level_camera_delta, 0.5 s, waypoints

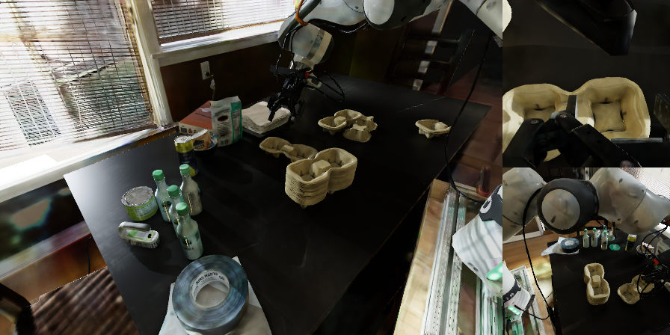R 89 409 847, -40 77 -50, -78 0 63, 77. Camera 540, -2 58 81, 100 4 0

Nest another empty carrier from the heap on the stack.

R533576469544491467501
